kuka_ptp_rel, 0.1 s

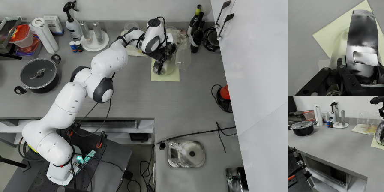R joints -15 59 -8 -52 -2 120 -2, 777 -293 193, 11 -17 -98, 27 95 -14, 39. Camera -71 -490 1360, 42 16 -89, 36 -93 0

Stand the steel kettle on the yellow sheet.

PTP_REL {A1 0.02, A2 0.14, A3 0.00, A4 0.27, A5 -0.03, A6 -0.17, A7 0.20}
GRIP(66.2)
